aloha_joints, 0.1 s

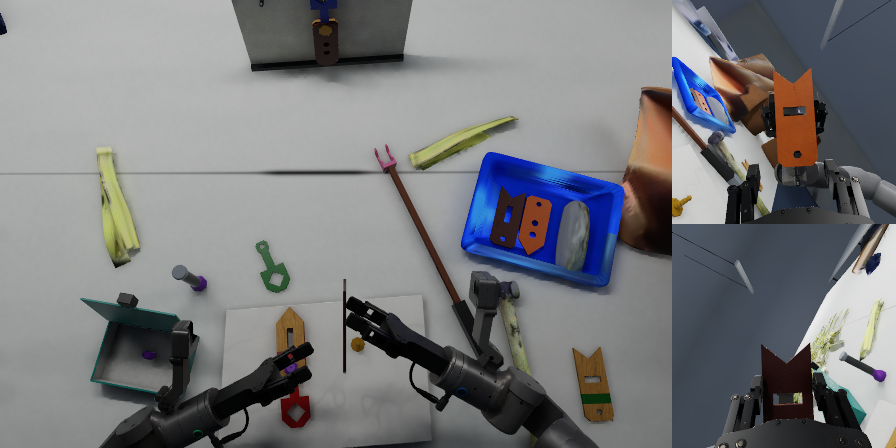R joints 59 40 -94 -75 131 0 49, 527 -4 228, 43 86 26, 51 0 -86, 47. L joints -39 53 73 -85 -117 7 -48, 464 69 184, 44 -87 21, -49 -3 87, 61. Camera 451 8 864, 30 3 -95, 2 -100 -2
[-0.680, 0.917, 1.276, -1.485, -2.048, 0.118, -0.841, 0.85, 1.025, 0.692, -1.637, -1.303, 2.289, 0.001, 0.848, 0.65]

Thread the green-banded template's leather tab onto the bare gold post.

[-0.685, 0.867, 1.265, -1.467, -2.061, 0.104, -0.833, 0.86, 0.999, 0.693, -1.598, -1.300, 2.264, 0.019, 0.837, 0.05]
